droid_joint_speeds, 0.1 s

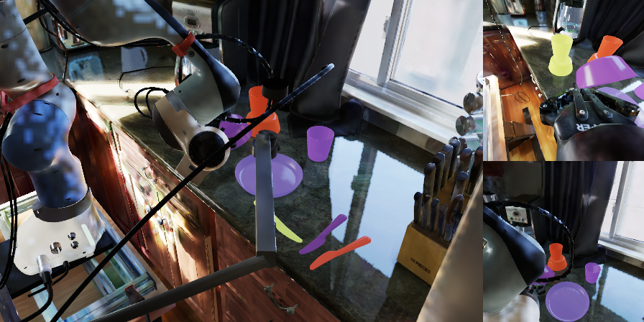R joints -32 -10 -12 -158 63 115 29, 365 -89 102, 48 69 -55, 85 -52 8, 5. Camera -147 -859 746, 50 62 -60, 78 -62 0

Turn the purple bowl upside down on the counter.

[0.01, 0.33, -0.08, 0.34, 0.19, -0.07, 0.08, 1.00]
